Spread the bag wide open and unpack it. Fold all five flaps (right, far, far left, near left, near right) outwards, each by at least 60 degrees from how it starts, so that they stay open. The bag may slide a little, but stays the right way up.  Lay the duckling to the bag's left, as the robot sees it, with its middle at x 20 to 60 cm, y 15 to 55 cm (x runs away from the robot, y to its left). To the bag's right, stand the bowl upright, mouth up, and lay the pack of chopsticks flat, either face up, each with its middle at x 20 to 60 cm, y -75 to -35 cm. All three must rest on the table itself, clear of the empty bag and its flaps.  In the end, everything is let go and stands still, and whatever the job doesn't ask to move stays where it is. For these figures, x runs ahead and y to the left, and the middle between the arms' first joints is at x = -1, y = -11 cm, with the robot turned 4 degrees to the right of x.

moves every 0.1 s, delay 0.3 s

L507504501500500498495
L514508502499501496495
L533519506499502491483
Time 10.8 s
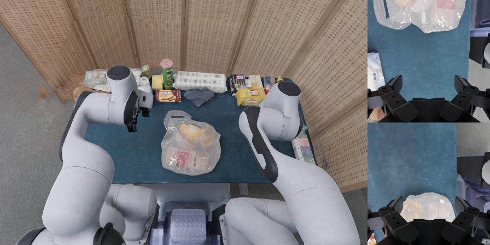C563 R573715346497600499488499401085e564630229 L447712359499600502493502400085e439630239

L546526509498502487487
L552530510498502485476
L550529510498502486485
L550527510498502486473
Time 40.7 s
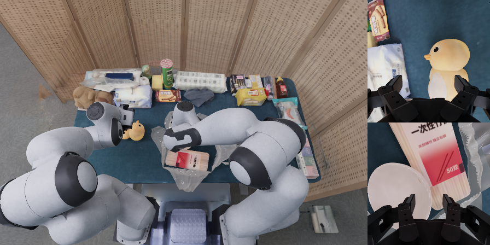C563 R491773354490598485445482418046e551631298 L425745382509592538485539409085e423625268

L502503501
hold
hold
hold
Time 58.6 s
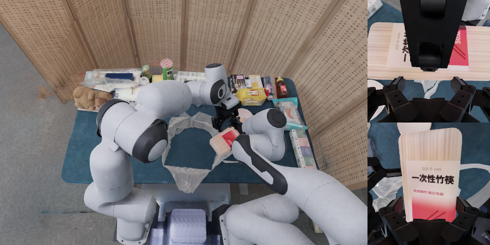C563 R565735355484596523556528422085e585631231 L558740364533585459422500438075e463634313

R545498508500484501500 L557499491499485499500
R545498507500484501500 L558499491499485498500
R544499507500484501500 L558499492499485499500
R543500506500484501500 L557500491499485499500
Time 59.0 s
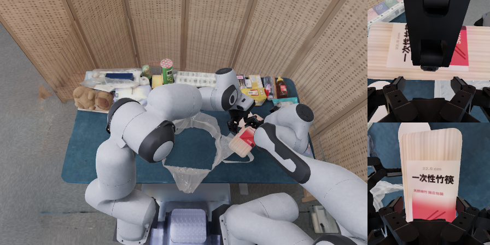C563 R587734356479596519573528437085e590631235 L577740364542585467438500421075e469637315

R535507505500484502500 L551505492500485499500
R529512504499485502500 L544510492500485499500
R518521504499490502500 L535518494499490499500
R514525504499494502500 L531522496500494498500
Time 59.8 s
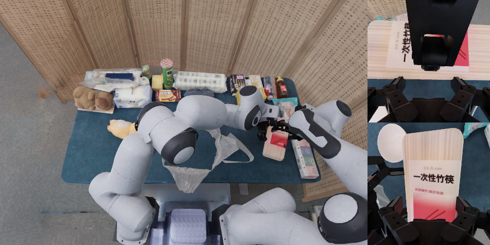C563 R618745357474596511589529465085e597629252 L607752362550585482467500405075e485650319

R490547503 L508540497
R492547503 L509540497
R493541502 L510533496
R492537502 L510528496
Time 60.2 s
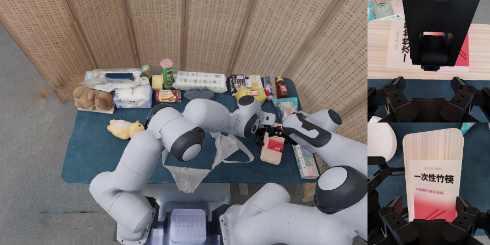C563 R619762358474596511589528465085e601630265 L608770362550585483467500405075e491659323

R493527503 L510517496
R493521503 L510511496
R492513503 L510504496
R490510502 L508504495
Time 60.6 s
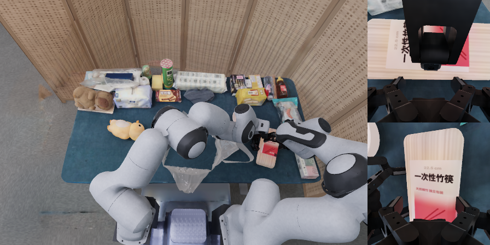C563 R619777357473596511589529465085e610635272 L608785362550585483467500405075e494667327

R489506502 L508502495
R489503502 L507499495
R489502502 L507497495
R489502502 L507497495
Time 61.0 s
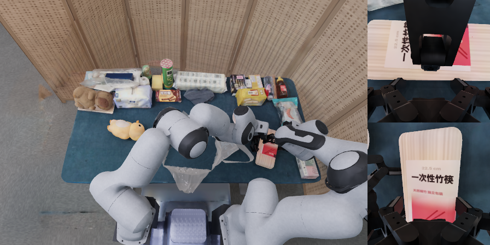C563 R620780358474596511589529465085e613637274 L609788362550585483468500405075e495670328

R489502502 L507497495
R489502502 L507497495
R489502502 L507497495
R489502502 L507497495
R494502500 L501497497
R499502499 L496497499
R503502497 L491497501
R508501495 L488496503
R508488495 L490484503
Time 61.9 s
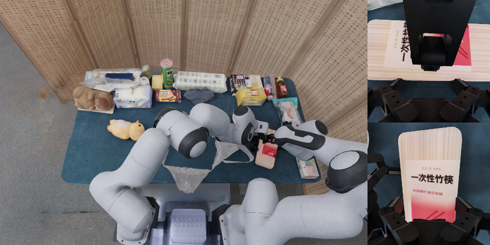C563 R620781358473596511589529465085e614637273 L608788362551584483467500405075e494669328

R507477496 L492472502
R505463496 L492459500
R503458495 L490456501
R502451495 L486451503499500500505
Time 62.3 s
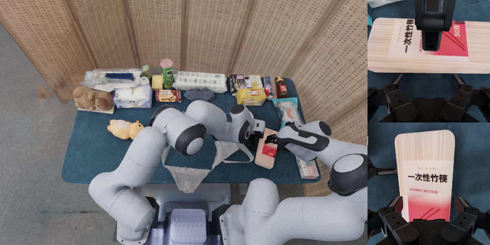C563 R623776357472595512589530465085e612636270 L604782364552584483467501405075e491665328

R502449494 L484446504499500500505
R502467495 L488466501
R502466495 L488468501
R501457496 L488463502
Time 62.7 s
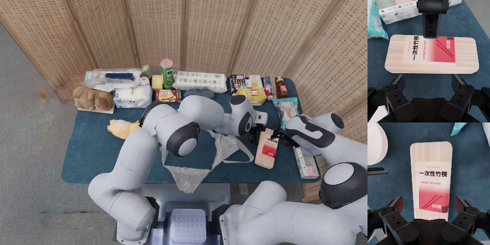C563 R624757356473595512589530465085e601630262 L600762366552584483467500405080e485653324

R503450496 L486451504500500500505
R504461494 L486455502499501501505
R499482496 L492480500
R499488498 L496491501
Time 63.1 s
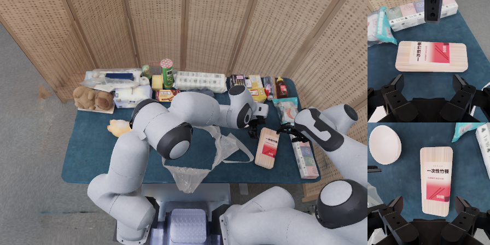C563 R626739356472595512589530465085e596628253 L595745368552584483467501405081e479645319

R501495497 L497495500
R501499496 L498496499
R500502497
R499502498
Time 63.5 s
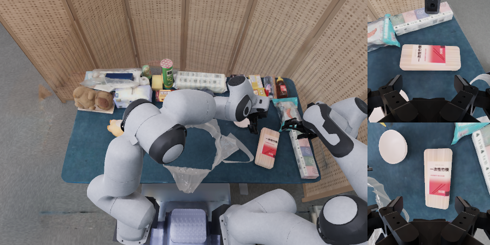C563 R626733356472595512589530465085e596629247 L594739368551584482467500406085e475641316

R500502498
R500502498
R500501498
hold
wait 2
